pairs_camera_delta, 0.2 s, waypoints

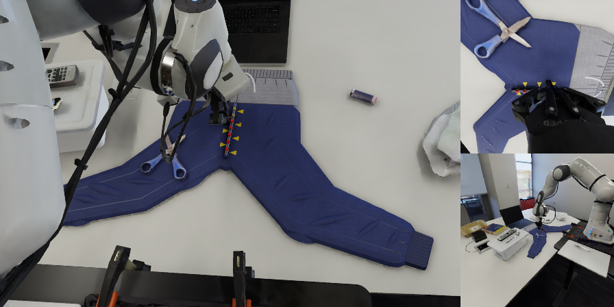R -13 -77 1020, 12 51 85, 15 -86 49, 1. Camera 850, -13 -52 -85

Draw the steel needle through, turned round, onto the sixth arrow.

position x=-2 y=+1 z=+0 rotation rx=-0.3 ry=+0.2 rz=-0.1 grip=-1
